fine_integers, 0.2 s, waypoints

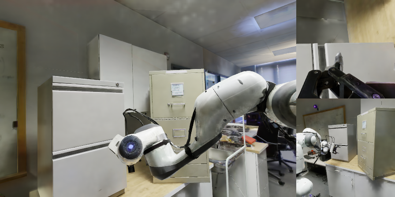R 698 140 275, 81 -43 -41, -40 11 -91, 79. Camera 46 514 542, 79 -62 4, -61 -79 -4
69800,13981,27543,-12577,18945,-13037,7878

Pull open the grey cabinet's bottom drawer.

72437,16238,28733,-12790,17873,-13193,7878
